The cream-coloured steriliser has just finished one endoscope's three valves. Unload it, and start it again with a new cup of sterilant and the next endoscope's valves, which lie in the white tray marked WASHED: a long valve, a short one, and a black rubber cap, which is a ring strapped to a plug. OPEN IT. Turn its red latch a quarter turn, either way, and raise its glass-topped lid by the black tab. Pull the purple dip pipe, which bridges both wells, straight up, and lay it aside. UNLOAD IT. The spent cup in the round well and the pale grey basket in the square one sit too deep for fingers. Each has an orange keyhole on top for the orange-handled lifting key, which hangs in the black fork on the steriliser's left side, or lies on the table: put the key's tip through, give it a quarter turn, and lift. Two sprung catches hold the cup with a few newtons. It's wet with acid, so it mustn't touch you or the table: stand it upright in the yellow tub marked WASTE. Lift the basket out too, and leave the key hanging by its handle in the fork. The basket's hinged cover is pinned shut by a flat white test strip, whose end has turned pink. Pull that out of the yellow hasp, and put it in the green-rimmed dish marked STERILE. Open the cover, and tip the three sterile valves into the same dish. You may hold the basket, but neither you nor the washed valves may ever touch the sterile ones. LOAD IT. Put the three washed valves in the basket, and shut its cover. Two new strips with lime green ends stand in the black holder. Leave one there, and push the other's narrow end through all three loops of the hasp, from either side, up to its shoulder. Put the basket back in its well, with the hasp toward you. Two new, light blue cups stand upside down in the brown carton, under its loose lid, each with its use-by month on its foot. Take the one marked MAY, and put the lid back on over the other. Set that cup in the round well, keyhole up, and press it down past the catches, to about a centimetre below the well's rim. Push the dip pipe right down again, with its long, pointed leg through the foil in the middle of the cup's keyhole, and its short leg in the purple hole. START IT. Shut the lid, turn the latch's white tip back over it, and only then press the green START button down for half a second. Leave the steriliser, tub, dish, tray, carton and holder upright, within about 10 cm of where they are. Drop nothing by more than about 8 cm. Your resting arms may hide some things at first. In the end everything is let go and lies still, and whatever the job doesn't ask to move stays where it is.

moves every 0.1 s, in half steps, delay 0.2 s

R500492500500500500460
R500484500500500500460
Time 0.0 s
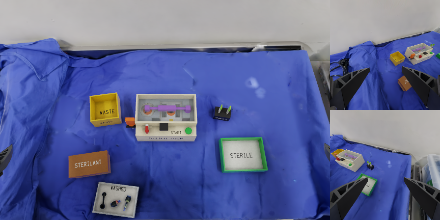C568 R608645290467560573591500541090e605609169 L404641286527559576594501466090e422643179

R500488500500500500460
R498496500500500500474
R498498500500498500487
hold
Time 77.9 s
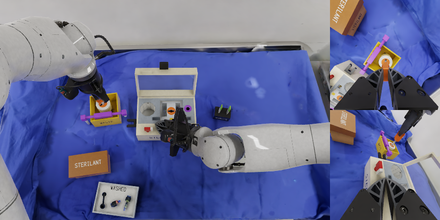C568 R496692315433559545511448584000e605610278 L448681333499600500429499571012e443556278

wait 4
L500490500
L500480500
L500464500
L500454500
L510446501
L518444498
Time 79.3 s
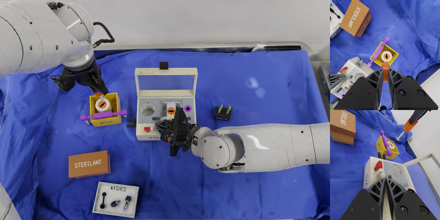C568 R496692315433559545511448584000e605610278 L451667332498600500429499571012e445549273

L504498498
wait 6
R502496498
R502490498
R502476498
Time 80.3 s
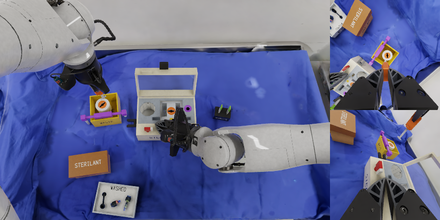C568 R497692315433559546511448584000e606610278 L451666332499600500429499571012e446548272

R498464498
R501454494502498504524
R507452489502498504524
R503468492502498502516
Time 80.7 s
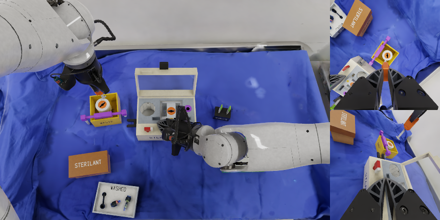C568 R498687314434560545511448585007e607608276 L451666332499600500429499571012e446548272

R496484496
R494490497
R492490497
R492490497
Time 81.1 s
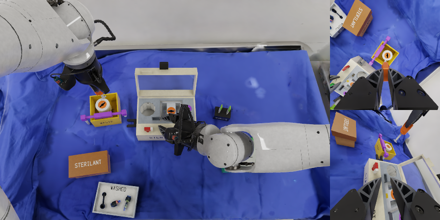C568 R500685314434560545511448585023e610606275 L451666332499600500429499571012e446548272

R492490497
R494492497
R496494500
R498496500
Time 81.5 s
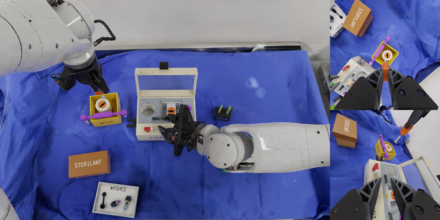C568 R499684313434560545511448585023e610606275 L451666332499600500429499571012e446548272

hold
hold
R517504496496502498500e509492491
R556512481485502492500e531472471
R595518457469504489500e554454445
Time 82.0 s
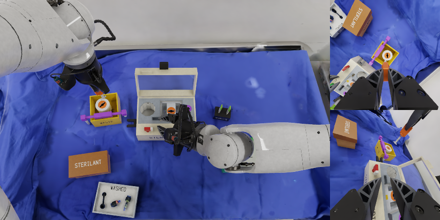C568 R500683313434560545511448585023e612604272 L451666332499600500429499571012e446548272

R604510444465506491500e561450428
R582500440466506497500e551462427
R549496454476506500500e533480447
R520496480490504501500e514492475
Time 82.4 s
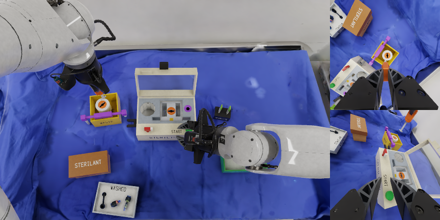C568 R518685302438572531511469595023e620597264 L451666332499600500429499571012e446548272

R505500492
R500502496
R500504496
R500504496
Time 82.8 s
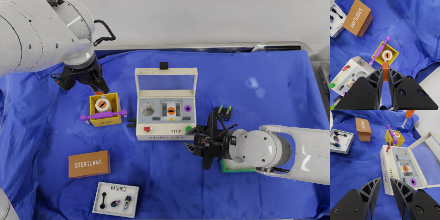C568 R520685300438573529513473595023e623595259 L451666332499600500429499571012e447548272

R500504496
R500502498
hold
L529502507502512500490e512502505
L607508516504546502490e551510517
L700522511502582502490e594522529
L757536479498598500490e616534531
L746544445496592498490e608538522
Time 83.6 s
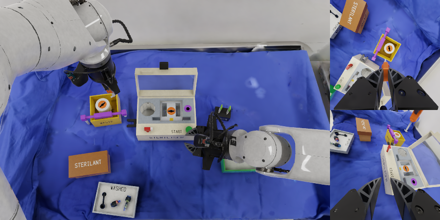C568 R520685300438573529513473596023e623595259 L479668334498600503463496593012e457550275

L668536442494562497490e575530511
L571518471496526500490e534516505
L513506495
hold
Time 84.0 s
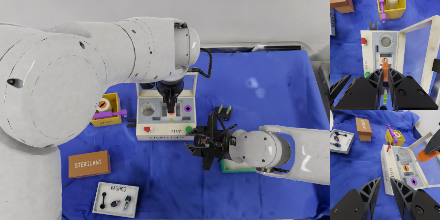C568 R520685300438573529513473596023e623595259 L507673326500600501498499600012e470554278

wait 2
L498502500
L500504502
L500506502
L500506502
L498506504e487508509
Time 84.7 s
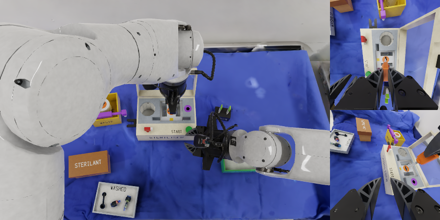C568 R520685300438573529512473596023e623595259 L507674326500600501498499600012e470555278

L498506504500500498490e485510509
L502506502
L500506500
L500506500
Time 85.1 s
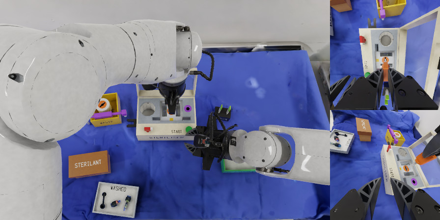C568 R520685300438573529512473596023e623595259 L507675326501600501499499600012e469557279

L500504502
L500504502
L498504502
L498506502
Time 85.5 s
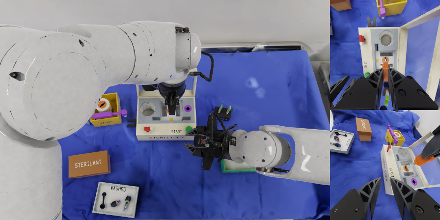C568 R520685300438573529512473596023e623595259 L507676326501600501499499600012e468557280

L500506502e491510507
L500506502e491510509
L502506500
L500506500
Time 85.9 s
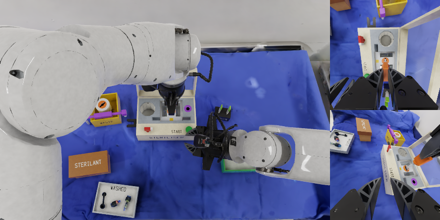C568 R520685300438573529512473596023e623595259 L507677326501600501499499600012e468558280

L500506500
L500506500
L500506500
L500504502
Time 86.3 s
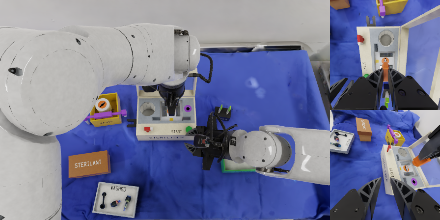C568 R520685300438573528512473596023e623595259 L507679326501600501499499600012e467559281

L500504502
L500506502
L500506502
L500506502
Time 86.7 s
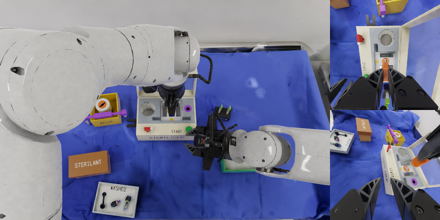C568 R520685300438573528512473596023e623595259 L507679326501600501498499600012e467560281

L500506502
L500506502
L500506502
L500506502
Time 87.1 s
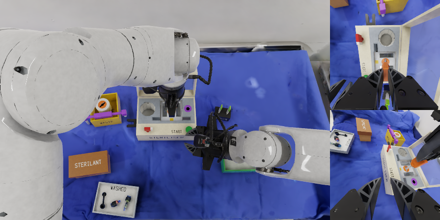C568 R520685300438573528512473596023e623595259 L507681326501600501499499600012e468560282

L500506502
Le493508505
Le493506505
hold
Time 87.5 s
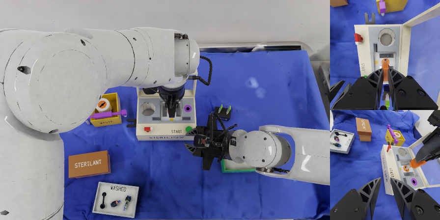C568 R520685300438573528512473596023e623595259 L507682326501600501499499600012e467561282

hold
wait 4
L500500500498464500490
L500500500498428500490
L502500498498418498490
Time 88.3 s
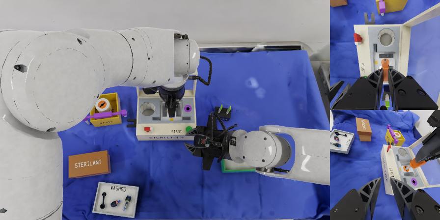C568 R520685300438573528512473596023e623595259 L507681327500600501487499599012e466562283

L502500498498418498490
L500500498498418500490e525490490
L500500498498418500490e542482484
L498498504500416502490
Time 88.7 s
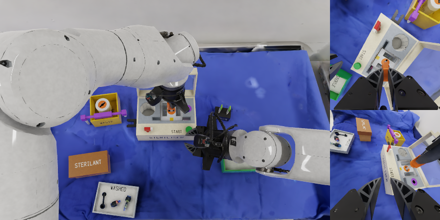C568 R520685300438573528512473596023e623595259 L507682326502600499432502573012e466562283

L498498504500414502490
L496498504500416502490
L496498504500416502490
L496484504500454502490e490492497
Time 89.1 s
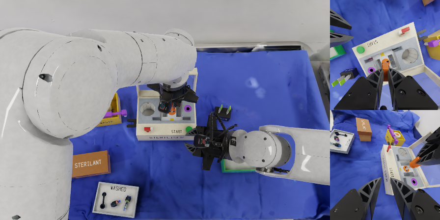C568 R520685300438573528512473596023e623595259 L507682326502600499402502519012e471560281

L496470502502490502490e476486498
L504456504
L502448502
L502440502
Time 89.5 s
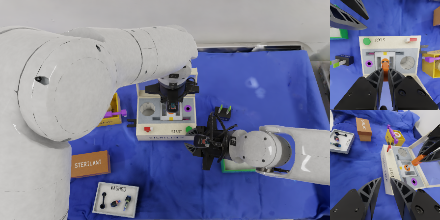C568 R520685300438573528512473596023e623595259 L507677326501600499400501498012e471557279

L500438502
L499432486e477460472
L497428472e473452463
L498420460
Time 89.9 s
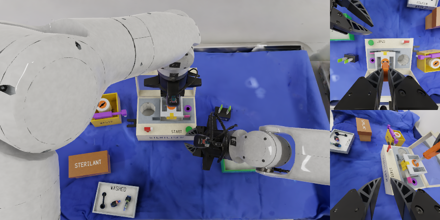C568 R520685300438573528512473596023e623595259 L506665325500600499400500498012e469550274

L494412455
L496418459
L495426465
L497446474
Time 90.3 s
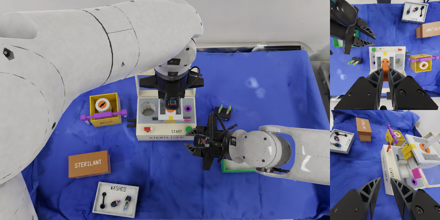C568 R520685300438573528512473596023e623595259 L505650316501600499400501498012e464540265

L498460482
L499480490
L500492498
hold
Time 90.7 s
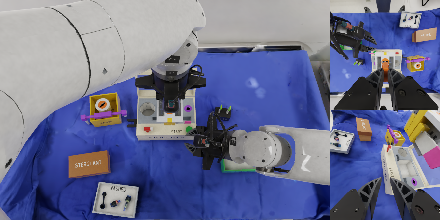C568 R520685300438573528512473596023e623595259 L505642312501600500400501498012e462535258

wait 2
L499510490e496502502
L495538465496500502490e489504509
L490570433495504506490e482510518
L488592400495506508490e474516524
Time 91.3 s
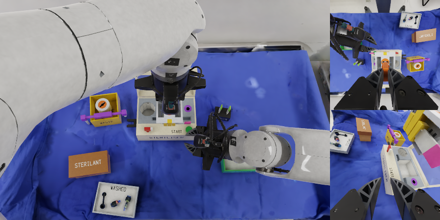C568 R520685300438573528512473596023e623595259 L504644309500600500400500498012e460536259

L486594376493510505490e467518527
L485586366496516502490e465520529
L487570368500518498490e465522527
L489552380500520496490e468520523
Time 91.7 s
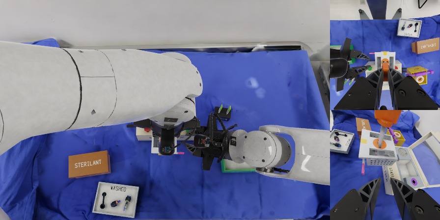C568 R520685300438573528512473596023e623595259 L501664285496600500400496505012e454539264

L493534405501518494490e474518518
L496518439501510494490e483512510
L499506474e492504503
L503502494
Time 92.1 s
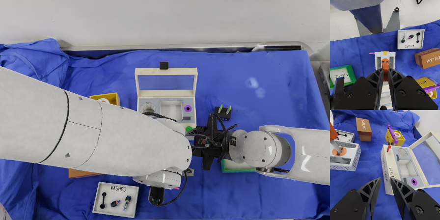C568 R520685300438573528512473596023e623595259 L499670269499600501401499514012e450542267

hold
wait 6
L500512500
L500524502
L496524500
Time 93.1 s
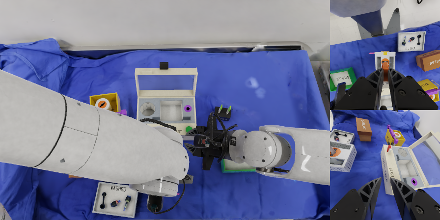C568 R520685300438573528512473596023e623595259 L500671269500600502401500515012e450543268

L496524500
L498524500
L496524500
L496522500
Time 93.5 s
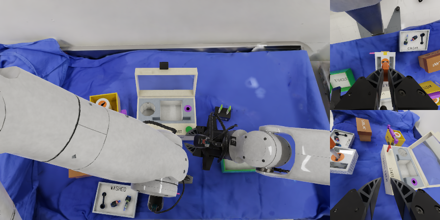C568 R520685300438573528512473596023e623595259 L500676269500600502401500515012e453545271

L496516500
L498514500
L498516502
L498516500
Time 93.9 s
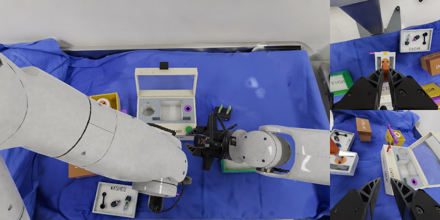C568 R520685300438573528512473596023e623595259 L500679269500600502401500515012e455547273

L496514500
L496514500
L498512502
L498512500
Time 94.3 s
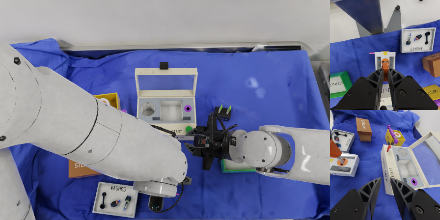C568 R520685300438573528512473596023e623595259 L499682269500600502401500515012e457549275

L498510502
L496510500
L498508502
L498508500
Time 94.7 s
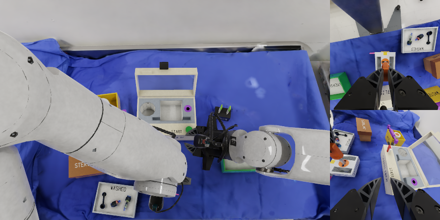C568 R520685300438573528512473596023e623595259 L500684269500600502401500515012e458550276

L498506502
L496506500
L496506502
L498506500
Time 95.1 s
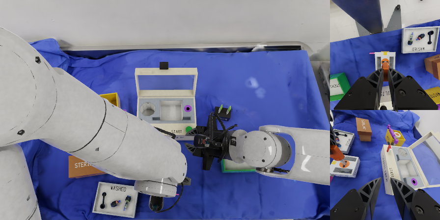C568 R520685300438573528512473596023e623595259 L500685269500600502401500515012e459551276

L498506502
L498508500
L496508502
L496506500
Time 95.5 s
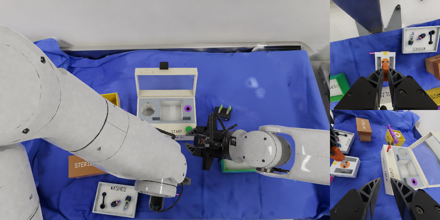C568 R520685300438573528512473596023e623595259 L500686269500600502401500515012e459552277

L498506502
L498506502
L498504500
L496502500
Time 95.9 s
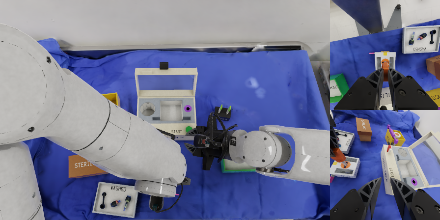C568 R520685300438573528512473596023e623595259 L500688269500600501401500515012e460553278

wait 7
L500500500500536500490
L500500500500572500490
L498500502502582502490
L498500502502582502490
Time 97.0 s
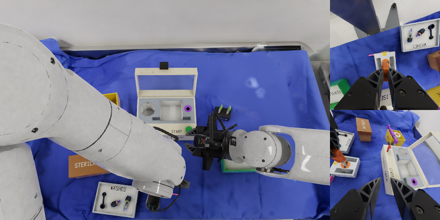C568 R520685300438573528512473596023e623595259 L499688269501600501409500541012e462552277

L500500502502582502490
L498500502500582502490
L498498502500582502490
L500498504502582502490
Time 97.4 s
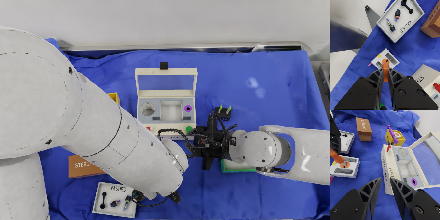C568 R520685300438573528512473596023e623595259 L499688268500600501450500587012e466549274

L500500502502582500490
L500500502502582500490
L498500502500546502490
L498500502500510502490
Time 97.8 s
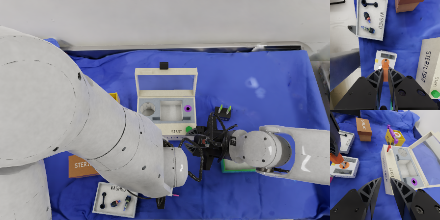C568 R520685300438573528512473596023e623595259 L499688269501600501513499599012e468548273

hold
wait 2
L500492502
L502484502
L502476498
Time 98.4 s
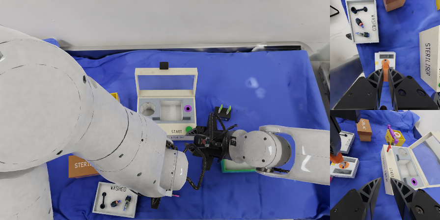C568 R520685300438573528512473596023e623595259 L499688269500600501515499599012e469547271

L502472498
L502470500
L504470500
L504482500
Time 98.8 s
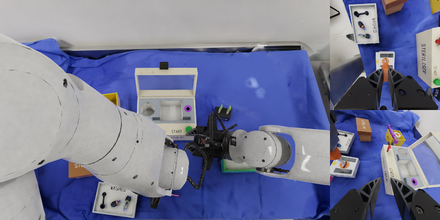C568 R520685300438573528512473596023e623595259 L499683269500600501515499599012e467544269

L502494500
hold
hold
hold
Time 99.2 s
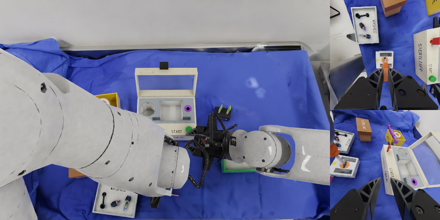C568 R520685300438573528512473596023e623595259 L499680269500600501515499599012e463542267

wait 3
L496492518502494500490e488498499
L482476567504480498490e454492496
L454454620506462497490e413490490
L422442647506448497490e385492483
L400442637503442494490e380500476
L400452603501448492490e396506474
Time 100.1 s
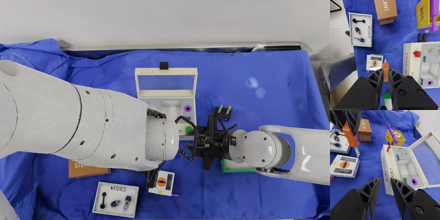C568 R520685300438573528512473596023e623595259 L487671291500600503487497599012e449541264

L428470561501466494490e432508479
L469488525500486498490e471504491
L493498507
hold
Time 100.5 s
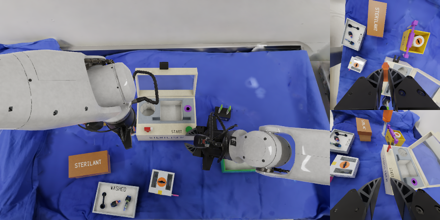C568 R520685300438573528512473596023e623595259 L475666302502600503467498594012e436541262

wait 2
L492512519498492500490e497512514
L468538557496476500490e488540543
L444566577494464501490e480564560
L442566559496468502490e481560550
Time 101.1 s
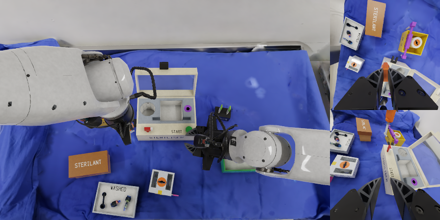C568 R520685300438573528512473596023e623595259 L473669307502600503461498592012e435545265

L470538521496486502490e490532525
L494512503
hold
hold
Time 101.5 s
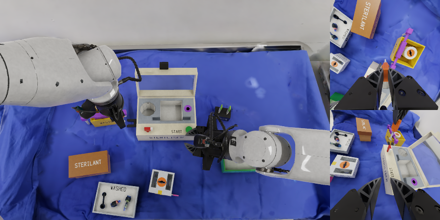C568 R520685300438573528512473596023e623595259 L466677315501600500449500586012e432552271

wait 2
L502510498
L504520498
L506528499
L508530501
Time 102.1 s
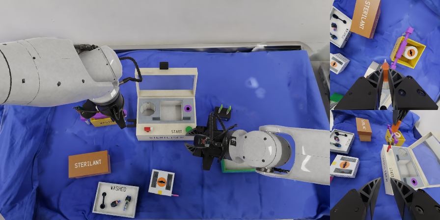C568 R520685300438573528512473596023e623595259 L466679315501600500449500586012e433553273

L506524499
L506524499
L508526501
L508522499
